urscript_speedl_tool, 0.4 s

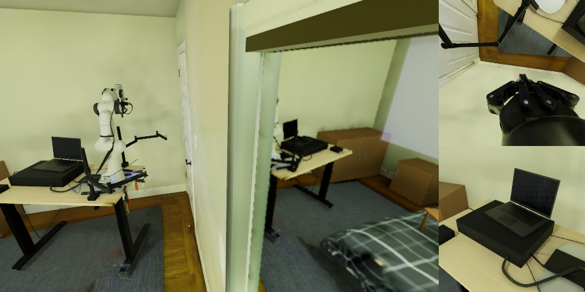R -1083 533 2269, -6 100 7, -92 -3 -40, 0. Camera 999, 0 37 93, 100 0 0

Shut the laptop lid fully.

speedl(in_tool([-0.071, 0.406, 0.045, -0.02, 0.07, -0.71]), a=5)
rq_move(254)
